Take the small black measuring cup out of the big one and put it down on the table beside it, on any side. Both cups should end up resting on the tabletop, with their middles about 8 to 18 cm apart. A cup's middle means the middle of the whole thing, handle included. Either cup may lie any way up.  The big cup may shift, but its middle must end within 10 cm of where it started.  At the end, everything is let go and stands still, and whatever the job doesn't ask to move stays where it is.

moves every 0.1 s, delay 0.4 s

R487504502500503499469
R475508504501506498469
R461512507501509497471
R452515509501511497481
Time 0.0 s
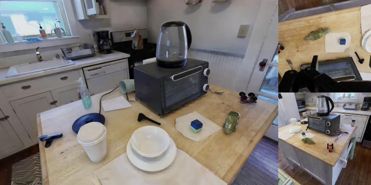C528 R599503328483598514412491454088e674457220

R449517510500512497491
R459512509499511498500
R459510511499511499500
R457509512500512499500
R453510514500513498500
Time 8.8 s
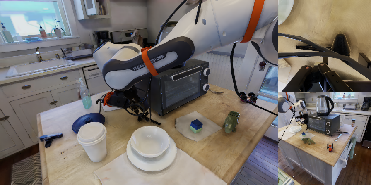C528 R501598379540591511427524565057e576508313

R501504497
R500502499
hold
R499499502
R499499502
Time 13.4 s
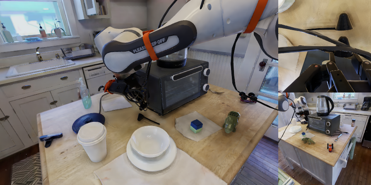C528 R504586382541591509432524570035e577505314

hold
hold
hold
hold
R498501501
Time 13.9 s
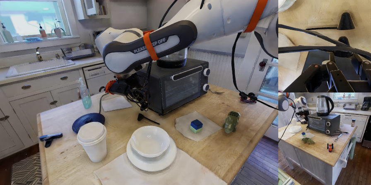C528 R506587382542590508433525570035e577505314

R498501501
R498501501
R498501501
R498501501
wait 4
R494500497500493500490
R488499493500486500490
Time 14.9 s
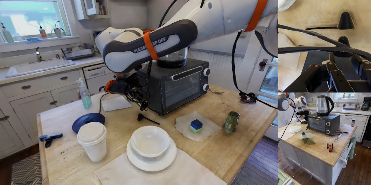C528 R505587382542591509433524570035e577504314

R481498490500478500490
R478494488500472499490
R477491492501468498490
R477490495502467497490
R478492500502467497490
R479494502502467497490
R480496505501466497490
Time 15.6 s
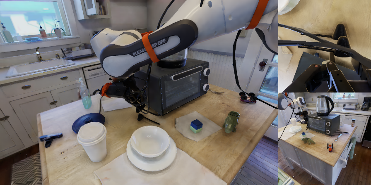C528 R499588380537592514421522557035e577502312

R481498507501466497490
R482499508501466497490
R483501508502467497490
R485504509502467497490
R487506509501467498490
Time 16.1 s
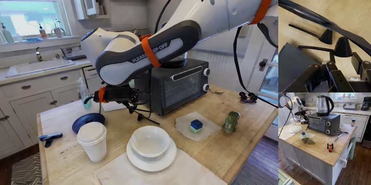C528 R489587379529592528406522525035e576499310

R489508509501466498490
R491510509501466498490
R495510507501468497490
R497510504501471497490
R498507502502474497490
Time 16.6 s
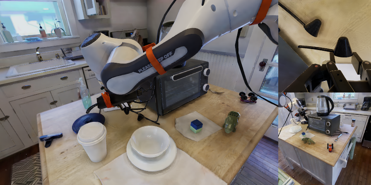C528 R482589381518591536403522493035e577498311

R499505500502477498490e508487504
R499503500502479498490
R501502500502480497490
R502500500502483497490
R502501501502487498490
